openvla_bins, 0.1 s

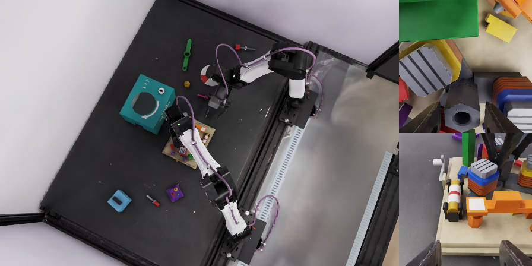R 49 -67 1355, -42 89 17, -90 -44 6, 41. L -57 31 1331, -1 22 98, 97 -23 6, 31. Camera 1369, 0 -22 -98

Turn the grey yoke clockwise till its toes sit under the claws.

128 128 128 128 128 128 117 128 128 128 128 128 128 89
